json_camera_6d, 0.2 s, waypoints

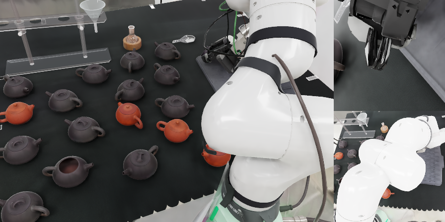R 166 -234 1222, -78 22 59, 34 -65 68, 54, tips -13 -77 260, -14 1 267, -38 -48 187, -55 -49 184, -73 -50 175. Camera 724, 4 -71 -70
{"arm": {"position": [0.166, -0.234, 1.222], "rotation": [-0.530, -0.733, -0.427, 0.341, -0.645, 0.684], "gripper": 0.054, "thumb": [-0.013, -0.077, 0.260], "index": [-0.014, 0.001, 0.267], "middle": [-0.038, -0.048, 0.187], "ring": [-0.055, -0.049, 0.184], "little": [-0.073, -0.050, 0.175]}}

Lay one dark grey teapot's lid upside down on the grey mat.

{"arm": {"position": [0.165, -0.234, 1.220], "rotation": [-0.535, -0.731, -0.424, 0.340, -0.646, 0.684], "gripper": 0.034, "thumb": [-0.013, -0.077, 0.260], "index": [-0.014, 0.002, 0.267], "middle": [-0.038, -0.048, 0.187], "ring": [-0.055, -0.049, 0.184], "little": [-0.073, -0.050, 0.175]}}
